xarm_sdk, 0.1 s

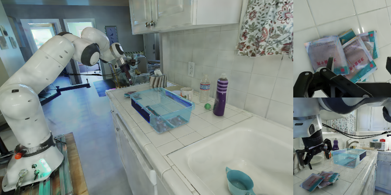R 633 331 98, 11 -42 -90, -39 -85 35, 88. Camera 156 -695 438, 47 79 -38, 84 -53 -7
arm.set_servo_cartesian([633.4, 330.6, 97.6, 158.6, -15.0, -18.7])
arm.set_gripper_position(846)

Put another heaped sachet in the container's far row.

arm.set_servo_cartesian([642.2, 365.1, 73.1, 154.6, -8.8, -6.7])
arm.set_gripper_position(850)
